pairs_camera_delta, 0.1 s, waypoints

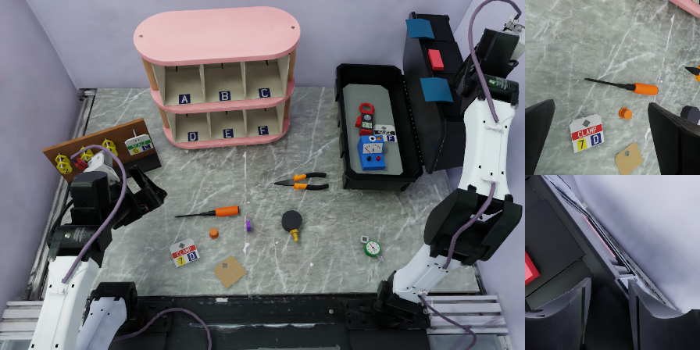R 484 -214 881, 50 -36 79, 78 58 -23, 33. L -271 57 886, 12 -34 93, 85 -44 -28, 87. Camera 961, 2 -52 -85

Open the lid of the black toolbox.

R: position x=+18 y=-17 z=-18 rotation rx=+4.0 ry=+2.8 rz=+0.8 grip=-1 | L: position x=+0 y=+0 z=+0
